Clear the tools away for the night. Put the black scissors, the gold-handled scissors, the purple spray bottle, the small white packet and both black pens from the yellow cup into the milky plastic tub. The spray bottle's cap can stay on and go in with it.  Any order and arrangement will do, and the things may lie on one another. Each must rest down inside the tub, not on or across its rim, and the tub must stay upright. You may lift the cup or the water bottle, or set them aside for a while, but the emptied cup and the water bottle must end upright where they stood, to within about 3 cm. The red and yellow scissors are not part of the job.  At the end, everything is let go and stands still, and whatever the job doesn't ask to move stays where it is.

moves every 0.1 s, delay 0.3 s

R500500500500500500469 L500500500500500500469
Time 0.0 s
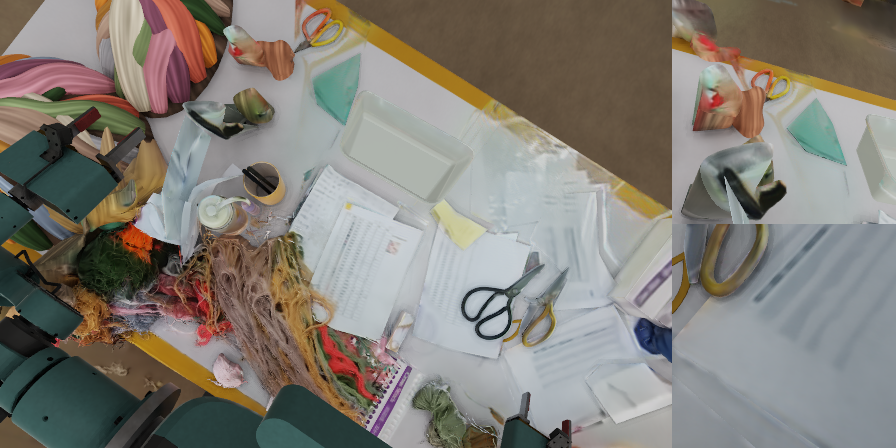C584 R605709173545564562582498443086e547697068 L415639301550537578586474457086e325661253

R503499499500500499469 L501499499501500500469
R503499499500500499484 L501499499501500500484
hold
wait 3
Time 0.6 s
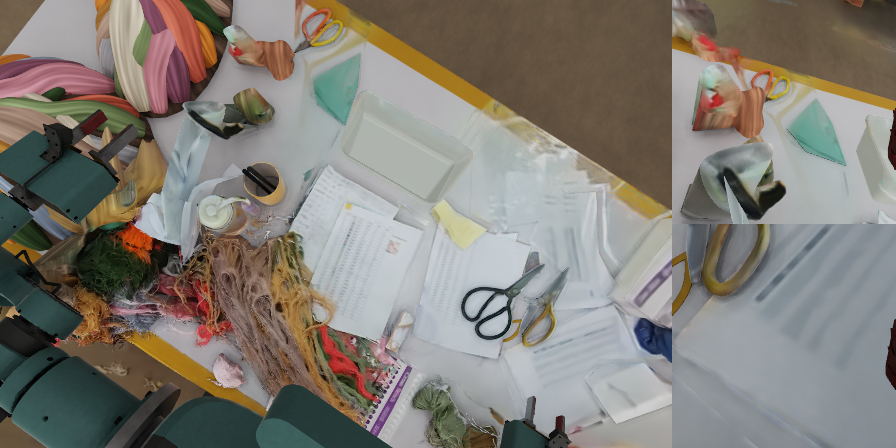C584 R605709173544564562582498444057e547697068 L415639301550537578586474457058e325661253

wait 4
L501500501499501500500e499498501
L502502501497501500500e498493504
L503504502494500501500e497484508
L505506503491500501500e496475512
L507508503488500501500e496471514
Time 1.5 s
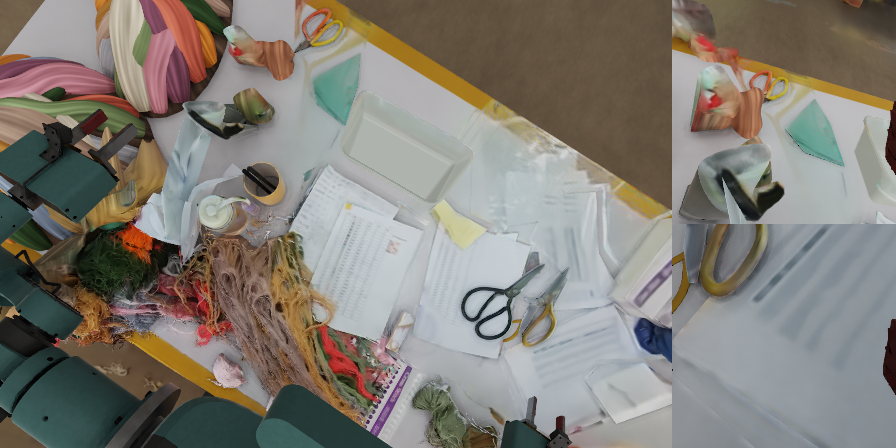C584 R606709173545564562582498443056e547697068 L415638301551537578586473457057e325659254

L509511504485500502500e498465517
L511513504484499503500e500459519
L512515504482497504500e505454522
L513518504480495505500e511450525
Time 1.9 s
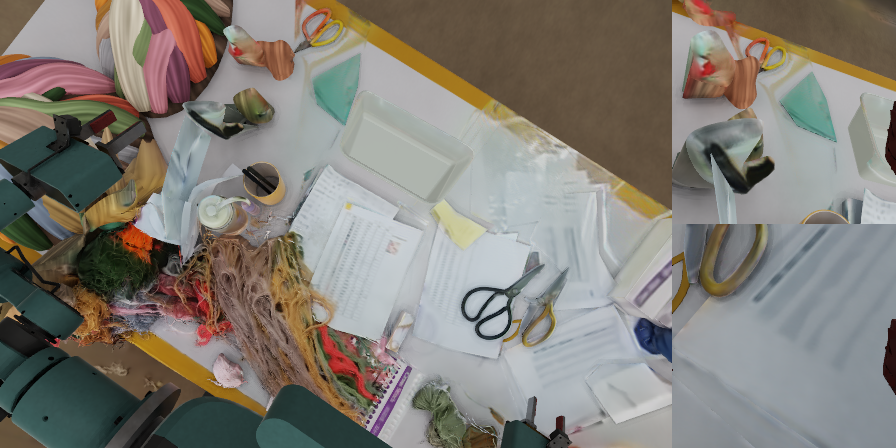C584 R606709173545564562582498443056e547697068 L419643303549554569587466464057e324644261

L514520503480493506500e518448527
L515523502480490508500e526448528
L515523502481488509500e534447528
L517526501481486510500e541451527
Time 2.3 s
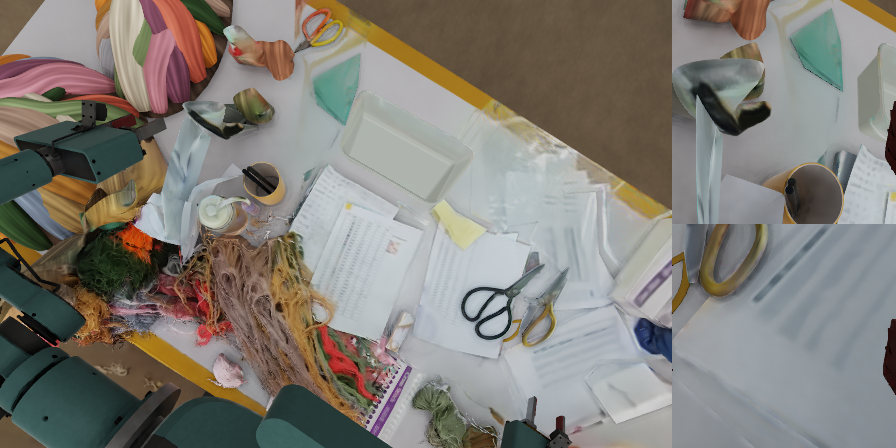C584 R606709173545564562582498443056e547697068 L424651305538576553592464485057e331624272

L517527500483484512500e550454527
L517529498486483513500e558459524
L518530497489481513500e563465521
L519530497492481514500e569471517
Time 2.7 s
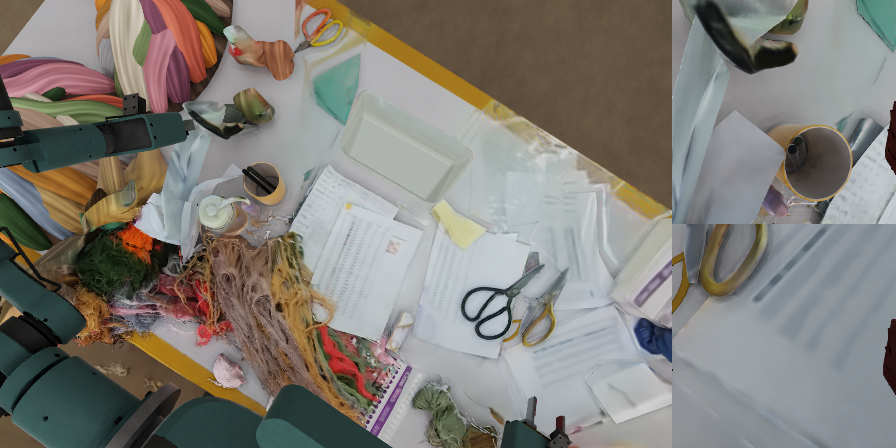C584 R606709173545564562582498443056e547697068 L431662305514592537596479516057e350604283

L518531495495481514500e571479513
L519531494498481513500e572486508
L519530493500482512500e572492503
L519529492503484512500e571498499
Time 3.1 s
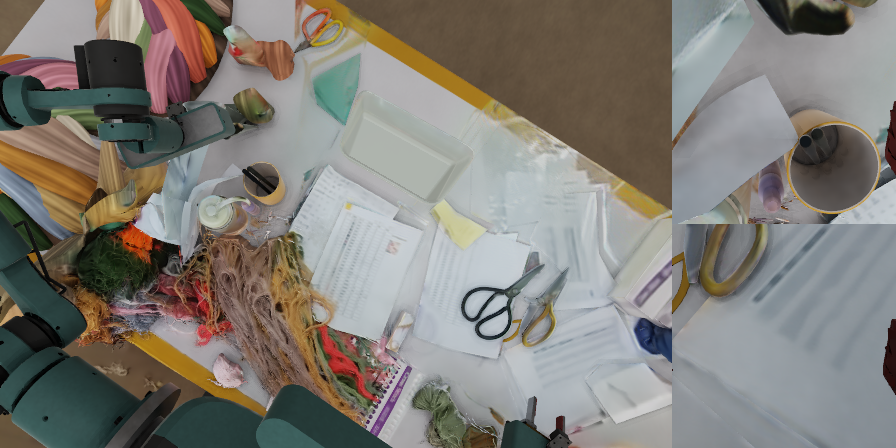C584 R606709173545564562582498443056e547697068 L438673304489596528590498543057e374593289

L519529490505485511500e567504495
L519527489506486509500e562507491
L517525489506488508500e556509488
L516523489507490506500e549511487
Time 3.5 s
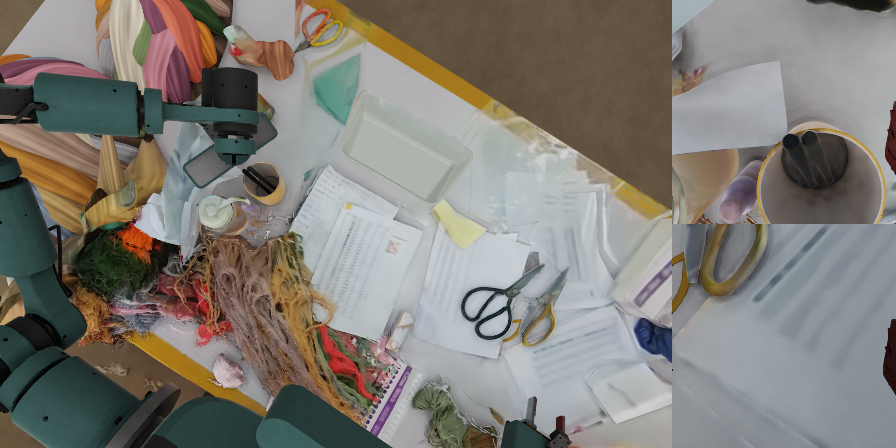C584 R606709173545564562582498443056e547697068 L446685301466591525574510566057e403591289

L515521490507492505500e542512486
L513518490506494504500e535511487
L511514491505496502500e526510489
L508510494503498501500e518507492
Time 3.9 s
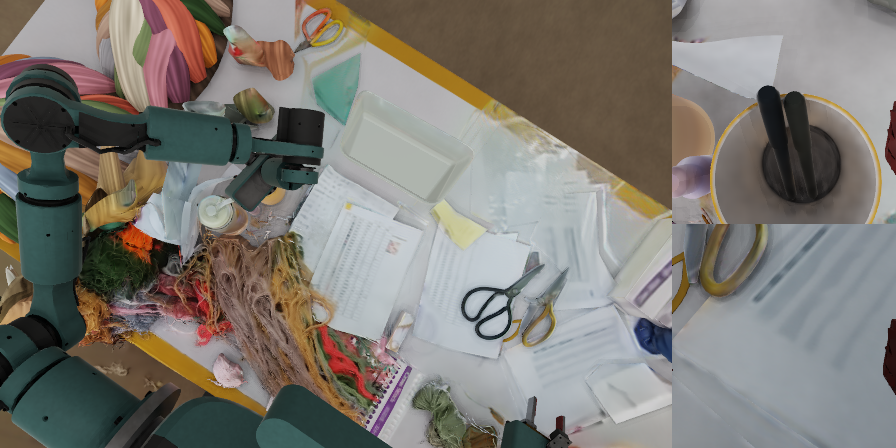C584 R606709173545564562582498443056e547697068 L453695296453584528561509579057e425594284

L505506497502498501500e511504495
L502503498e505502498
L501501499
hold
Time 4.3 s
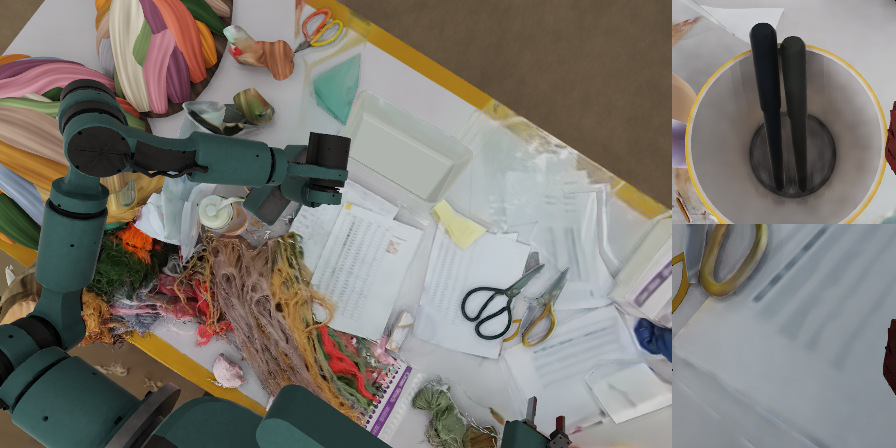C584 R606709173545564562582498443056e547697068 L456699294449581530557505582057e434597281

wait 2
L496506503499498500500e498504503
L488516507500495500500e495510508
L486518507500494500500e494511509
L493509503e497505504
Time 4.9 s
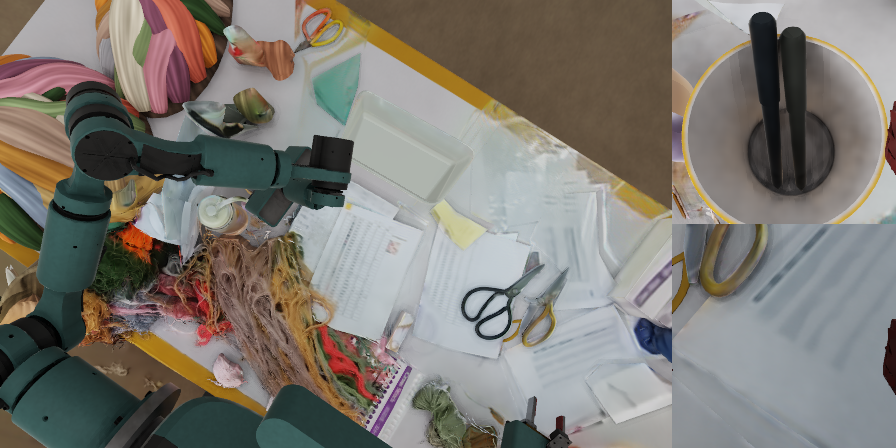C584 R606709173545564562582498443056e547697068 L456700294449581529556506583057e434599281

L499502501
hold
hold
hold
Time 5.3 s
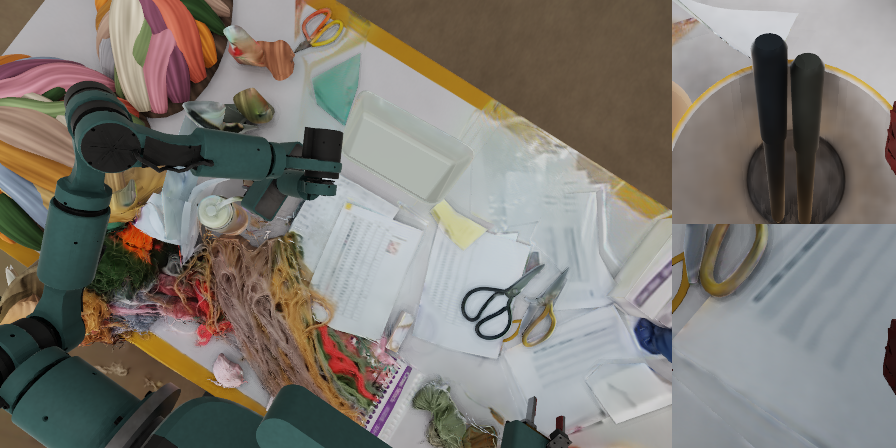C584 R606709173545564562582498443056e547697068 L452705296447581526551506586057e433601283

L500506500500500500476
L499510501500500500476
L499511501500500500491
L500509501
L500508500
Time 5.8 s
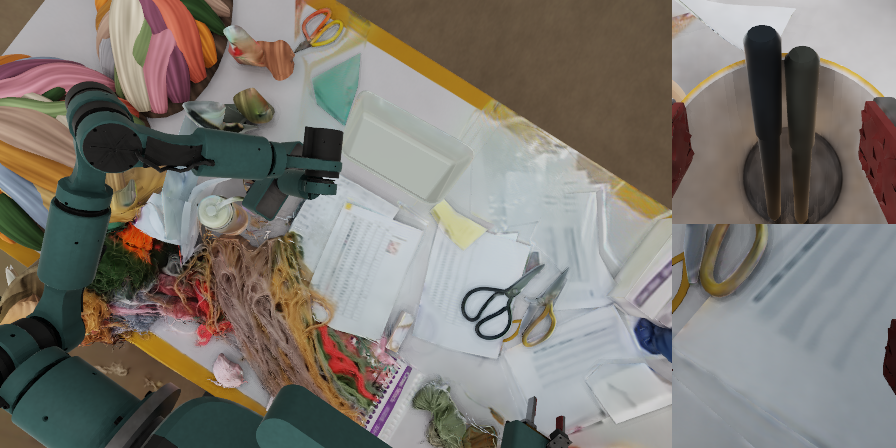C584 R606709173545564562582498443056e547697068 L452707296447581526551506586036e434602283

L499508500
L499507501
L500506501
L500506500
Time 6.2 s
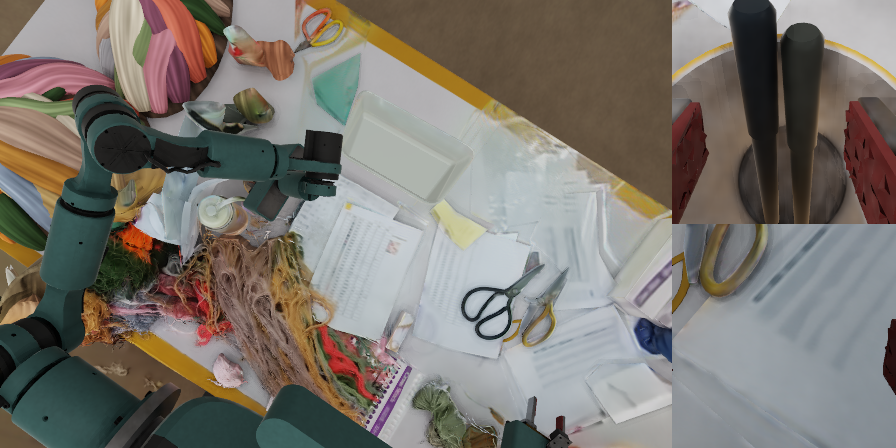C584 R606709173545564562582498443056e547697068 L452711296447581526551506586035e434605283

L499506500
L499504500
L500503500
L500504501
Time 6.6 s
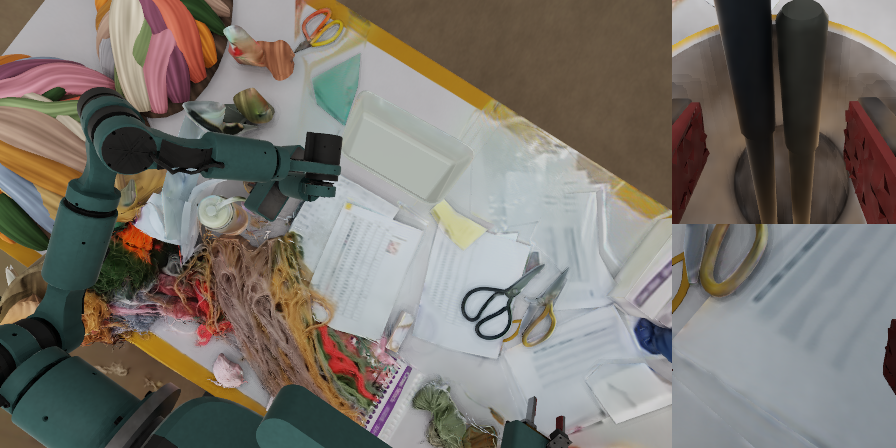C584 R606709173545564562582498443056e547697068 L451713297447581526551506586035e435606284

L500504501
L500503500
L499503500
L500503500
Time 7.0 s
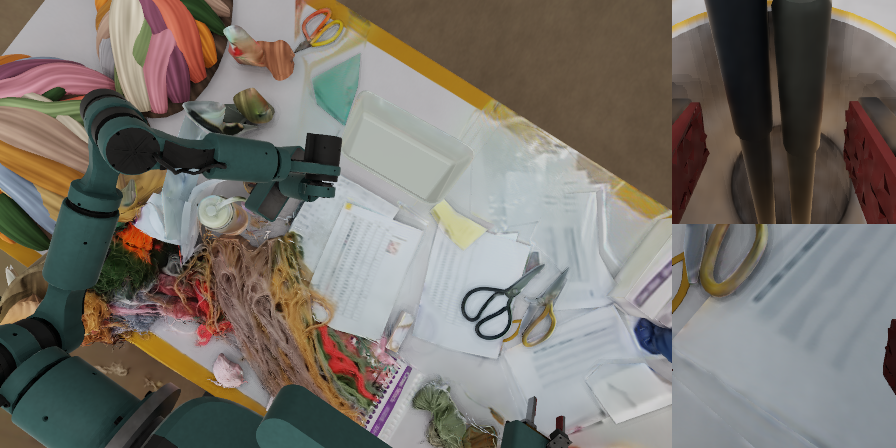C584 R606709173545564562582498443056e547697068 L451715297447581526551506586035e435607284

L500503500
L500503500
L500503501
L500503501
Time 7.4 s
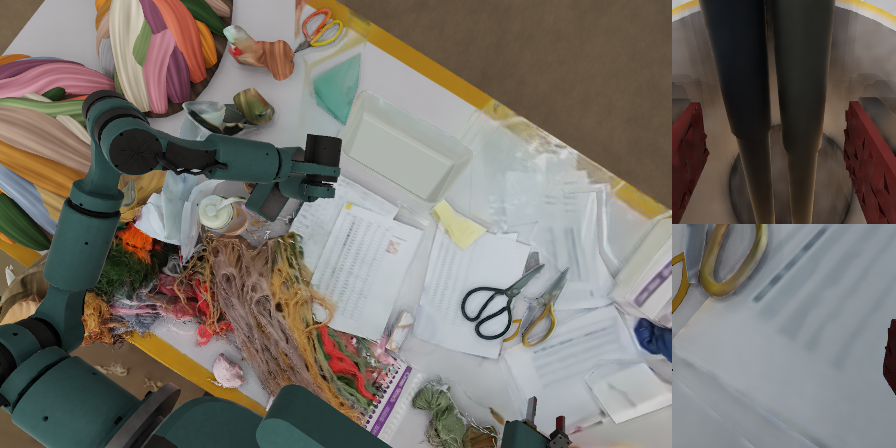C584 R606709173545564562582498443056e547697068 L451716297447581526551506586035e436608284

L500503500
L500503500
L499503500
L499502500
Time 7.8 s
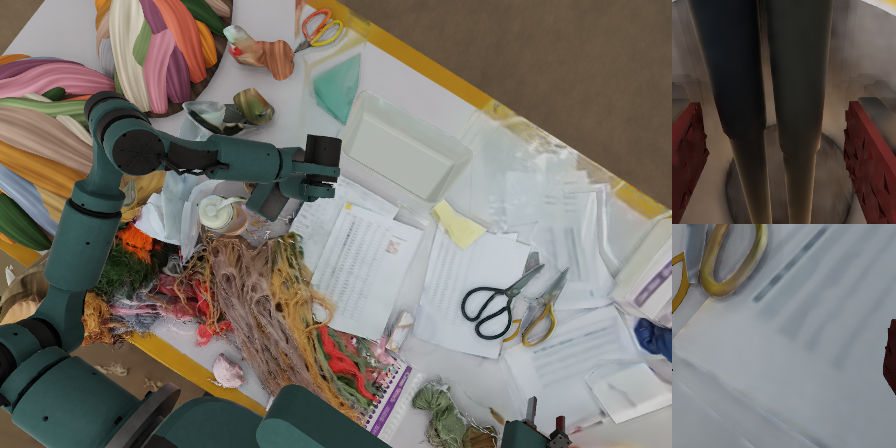C584 R606709173545564562582498443056e547697068 L451717297447581526551506586035e436609284

hold
hold
hold
hold
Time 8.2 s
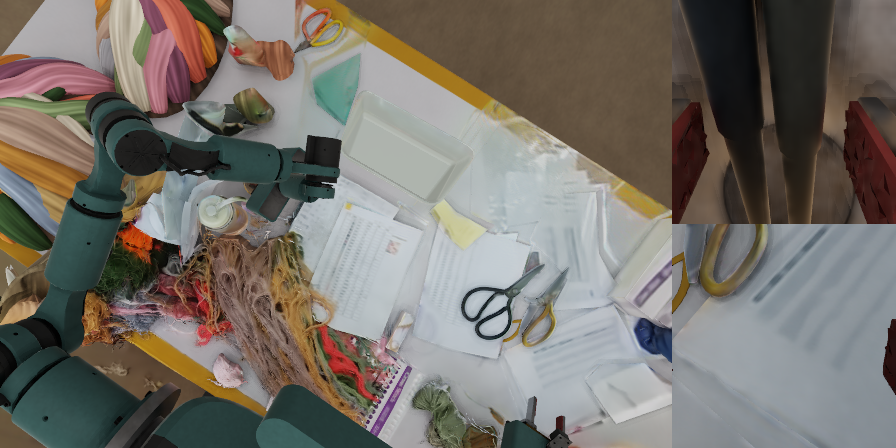C584 R606709173545564562582498443056e547697068 L451718297447581526551506586035e436610284

L500500500500500500495
L500500500500500500495
L500500500500500500493
L500500500500500500493
L500500500500500500493
L500500500500500500493
L500500500500500500493
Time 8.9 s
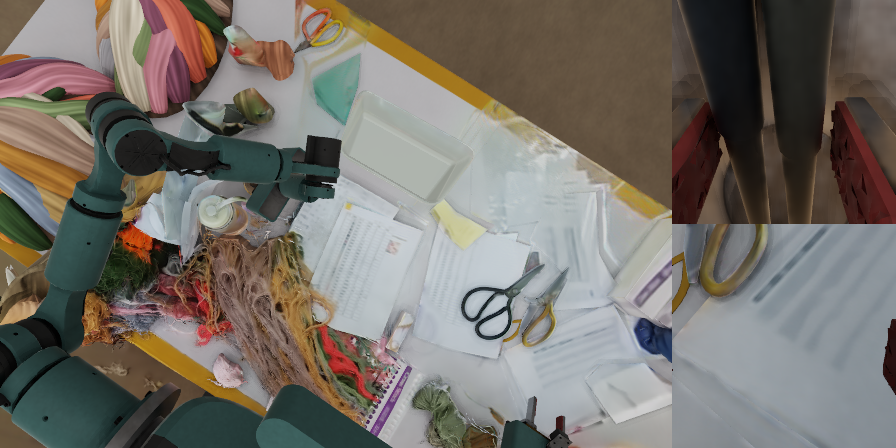C584 R606709173545564562582498443056e547697068 L451718297447581526551506586025e436610284

L500500500500500500493
L500500500500500500493
L500500500500500500495
L500500500500500500495
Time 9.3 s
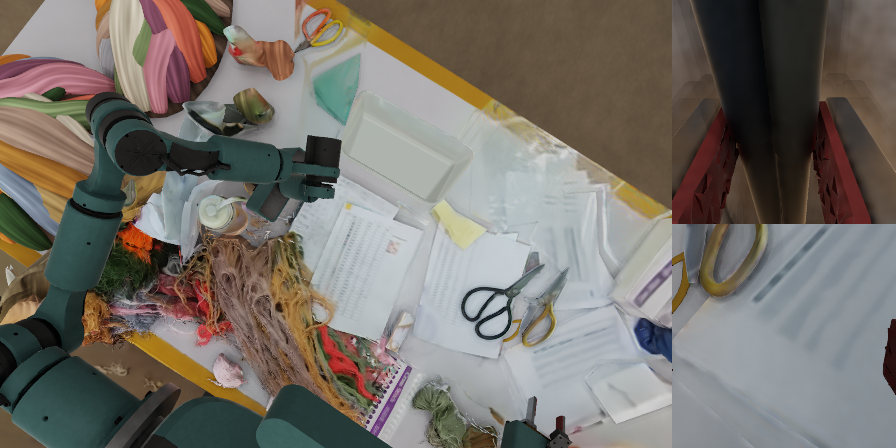C584 R606709173545564562582498443056e547697068 L451718297447581526551506586018e436610284

L500494501500500500506
L499488501
L499492501
L500492501
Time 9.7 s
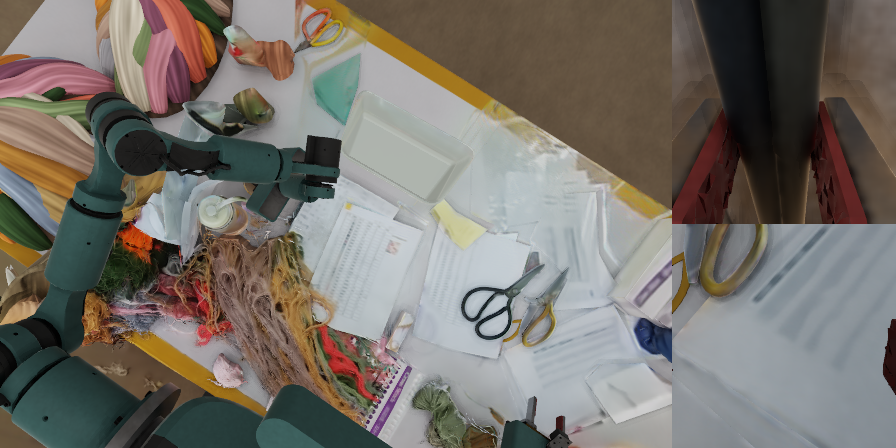C584 R606709173545564562582498443056e547697068 L451717297447581526551506586018e436609284

L499488500
L499491501
L500497501
hold
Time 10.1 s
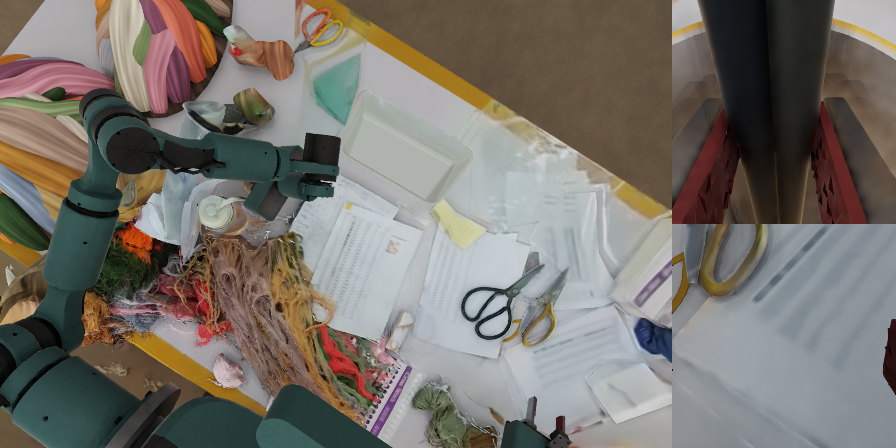C584 R606709173545564562582498443056e547697068 L451713297447581526551506586018e435607284

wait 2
L499481503e491489501
L495438508e473466502
L491408508e459451500
L491424505e465461498
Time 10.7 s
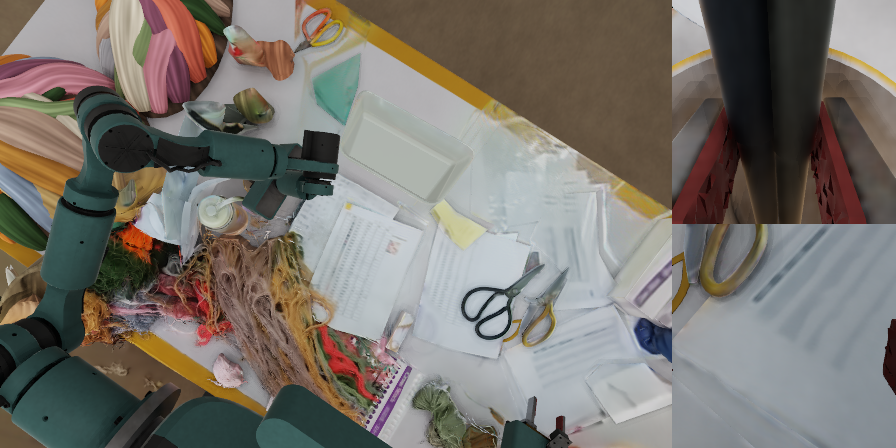C584 R606709173545564562582498443056e547697068 L450709297447580526551506586018e431602284

L496467502e484483498
L500494501
hold
hold
